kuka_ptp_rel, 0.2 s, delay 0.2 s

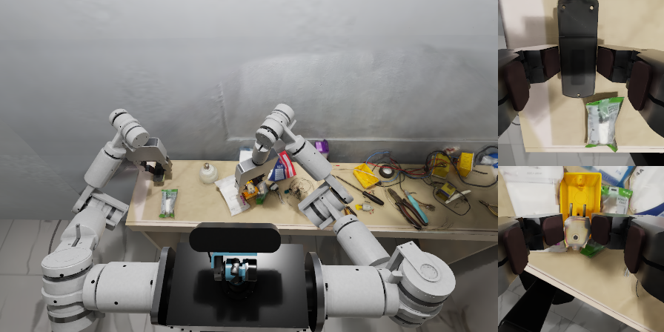R joints 162 -111 48 62 -142 113 27, 480 -8 89, 15 12 -98, 48 -88 -4, 26. L joints -133 -72 125 -103 -39 120 -46, 565 410 59, 12 1 -99, 0 -100 -1, 46. Camera -114 -38 1245, 51 3 -86, 2 -100 -2

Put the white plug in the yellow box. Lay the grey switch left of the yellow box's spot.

R: PTP_REL {A1 -1.01, A2 0.11, A3 -0.53, A4 -0.61, A5 -0.56, A6 -1.40, A7 -0.53}
R: GRIP(25.5)
L: PTP_REL {A1 1.03, A2 0.12, A3 0.14, A4 0.36, A5 0.70, A6 -1.30, A7 0.42}
L: GRIP(45.5)
